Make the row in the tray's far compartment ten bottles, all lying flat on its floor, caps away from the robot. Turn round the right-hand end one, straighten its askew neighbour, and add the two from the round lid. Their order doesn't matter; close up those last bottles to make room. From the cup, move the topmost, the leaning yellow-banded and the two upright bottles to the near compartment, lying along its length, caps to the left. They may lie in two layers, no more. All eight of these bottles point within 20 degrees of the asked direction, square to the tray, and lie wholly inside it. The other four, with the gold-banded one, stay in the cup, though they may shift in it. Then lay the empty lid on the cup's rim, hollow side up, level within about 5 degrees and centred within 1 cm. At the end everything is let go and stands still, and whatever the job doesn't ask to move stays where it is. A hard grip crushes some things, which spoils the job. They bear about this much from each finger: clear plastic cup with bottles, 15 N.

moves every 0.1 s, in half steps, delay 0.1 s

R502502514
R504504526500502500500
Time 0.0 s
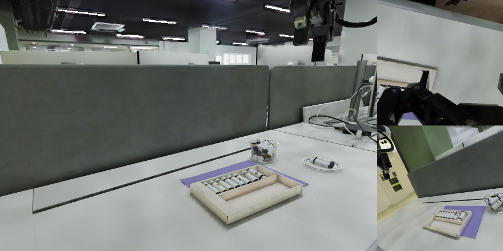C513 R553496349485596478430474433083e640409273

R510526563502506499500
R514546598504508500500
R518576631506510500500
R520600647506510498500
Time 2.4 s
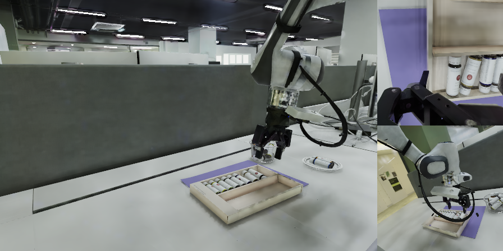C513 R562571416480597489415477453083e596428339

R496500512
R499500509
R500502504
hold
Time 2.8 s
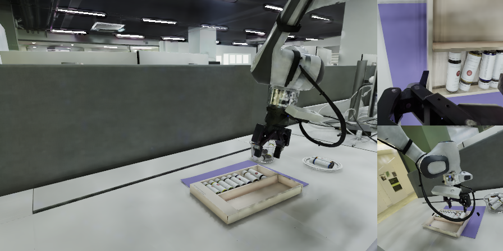C513 R562571418478597490415477452083e597428339

hold
hold
hold
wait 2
R498506501500502500460
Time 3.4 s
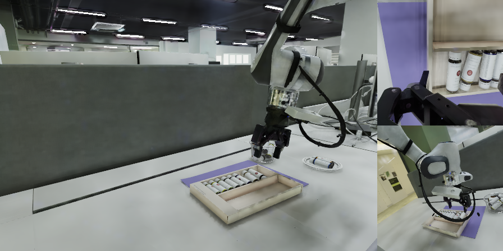C513 R561571418478597491415477452083e596428340

R498514501500502500460
R494532502500502500460
R493546503500502500460
R491556504500502500470
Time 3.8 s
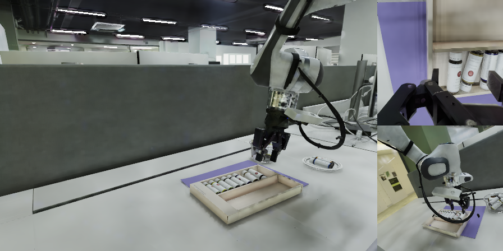C513 R561573418478597491415476453056e596429341

R490560502500502500479
R490556502500500500489
R490550502
R491536504
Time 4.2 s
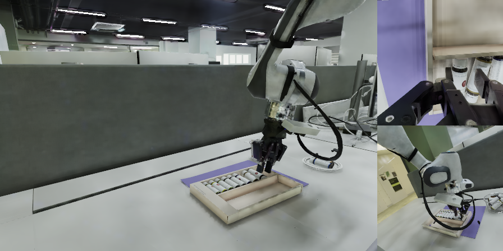C513 R560581417478597491414477454030e594434344

R493524505
R497512499
R503504492
R503500492
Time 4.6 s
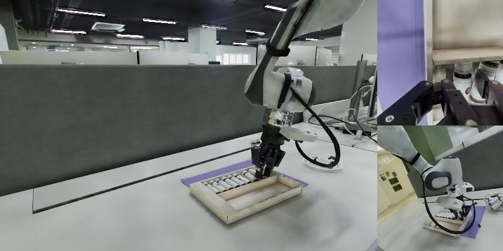C513 R559586417478597491414477454030e592437346

R504498494
R506498493
R504498494
R503498492
R503498492
R503498492
R504496494
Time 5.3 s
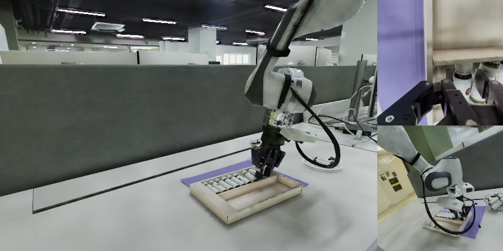C513 R559586417478597491415477454030e593437346

R502498495
R501498497
R497502499
R496504500
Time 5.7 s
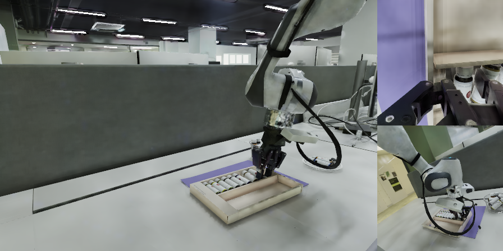C513 R559586416478597491415477454030e593437347

R496506501
R496508501
R498508501
R502508499
R502506499
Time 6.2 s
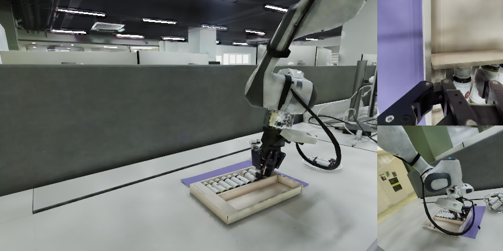C513 R559587416478597491415476454030e593437347

R500506500
R501504502
R499504503
R499504503
R499504503
R499504503
R499504503
R499504503
R499504503
R499504503500500500470
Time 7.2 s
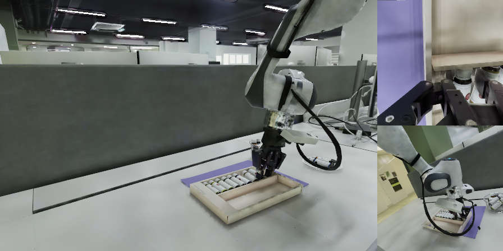C513 R559587416478597491415476454030e593437347

R499504503500500500470
R498504501500500500474
R498502501500500500478
R498502501500500500478
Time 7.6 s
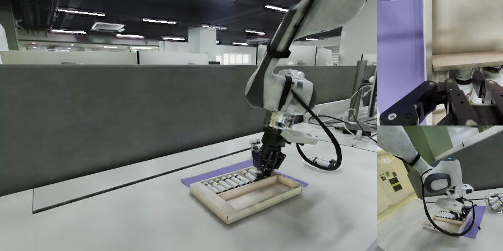C513 R559587416478597491415477454023e593437347

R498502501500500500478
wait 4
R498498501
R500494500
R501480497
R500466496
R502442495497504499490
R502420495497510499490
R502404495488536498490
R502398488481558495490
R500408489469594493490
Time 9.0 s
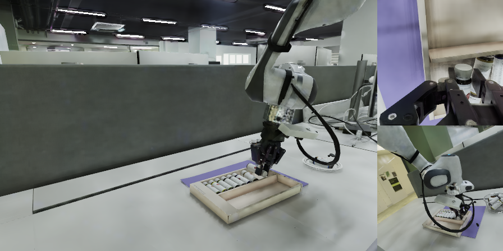C513 R558582418477597492411476462022e593435345

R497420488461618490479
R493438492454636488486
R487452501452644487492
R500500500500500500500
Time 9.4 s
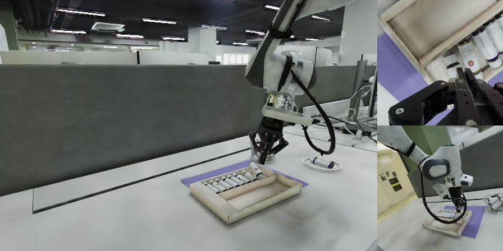C513 R558573420476597490405478521001e592431341

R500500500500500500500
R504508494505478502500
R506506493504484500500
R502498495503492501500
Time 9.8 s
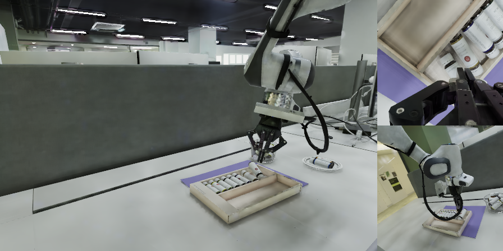C513 R557573420476596490407480532000e591432340

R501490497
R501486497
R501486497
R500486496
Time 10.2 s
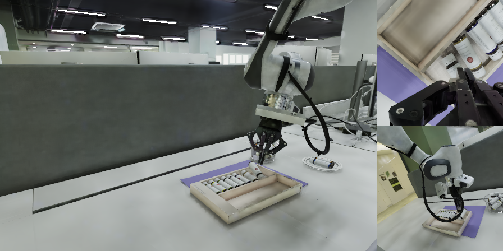C513 R558574420476597490407480529000e590432341

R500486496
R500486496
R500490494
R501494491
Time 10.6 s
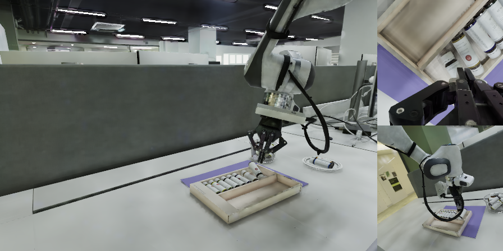C513 R558573421476597491407479529000e591432340

R502498488
R503500490
R502500495
hold
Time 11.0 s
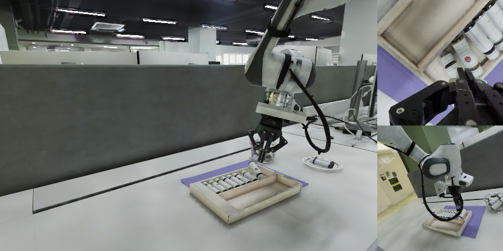C513 R558572420475596490407479529000e591431340

hold
hold
R502496499512486502500
R504492500526472505500
R509494501548452507532
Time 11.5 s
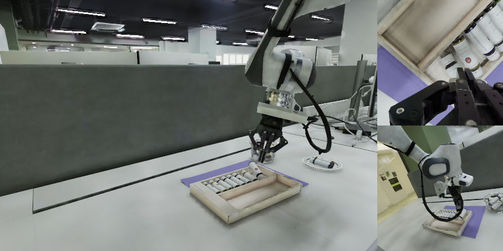C513 R558572420475596492406478526000e592430340

R512494497549452504532
R515496494553448503529
R519494494551450499520
R519498499552450496511
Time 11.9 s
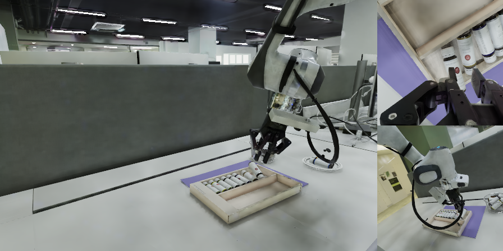C513 R558572420471595509404471496026e595428338

R520504501551452492500
R516506502536466494500
R512506504521480494500
R508508510511490496500
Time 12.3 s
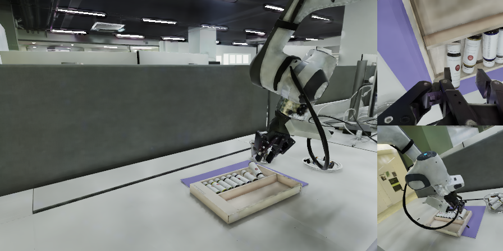C513 R560571419468592523408476470033e601427340

R504510509505496496500
R500512506
R499512507
R499512507
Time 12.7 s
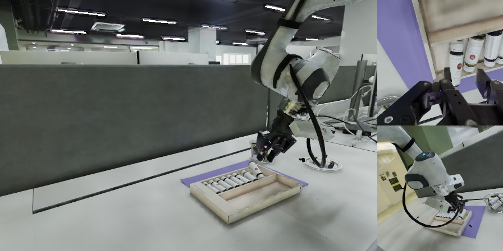C513 R560571419468591525409478466033e603427341

R499512509
R499508509
R497504510
R499502507
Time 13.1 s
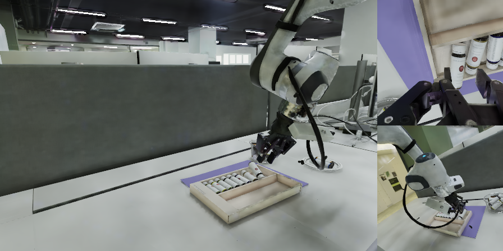C513 R561572420469592525408479467033e602428342

hold
hold
hold
hold
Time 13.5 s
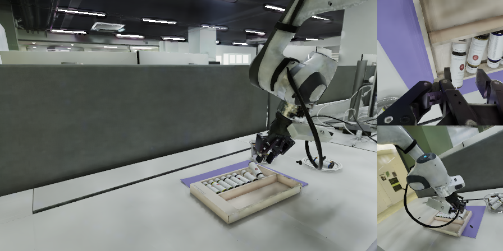C513 R560573421469592526408479467033e602428343

hold
R497506503499500498500
R494514507497502497500
R486530512496504495500
R478542515496504495500
R477542513494504496500
R480542515497504497500
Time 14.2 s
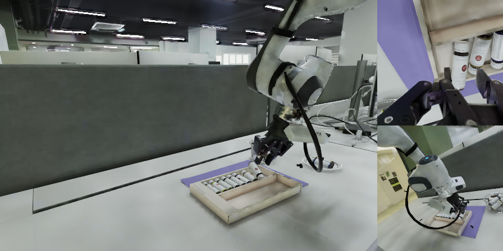C513 R559575422471592525408480468033e600430344

R484538515
R488530513
R489526511
R489522509
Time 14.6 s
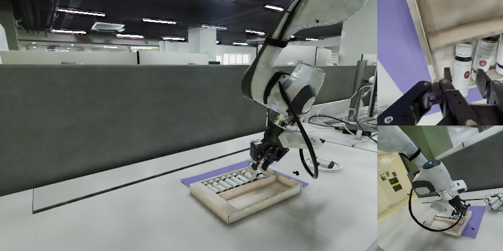C513 R558581424472593524407481469033e597434347

R488518507
R489514504
R489512504
R495508498
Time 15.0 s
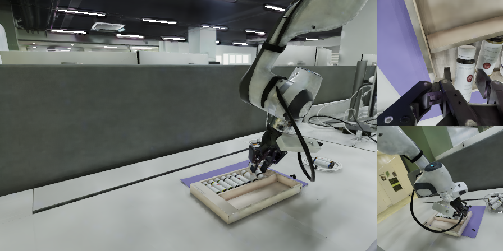C513 R557583425473593525407481469033e597437348

R499504492
R498502490
R499500492
R500498494
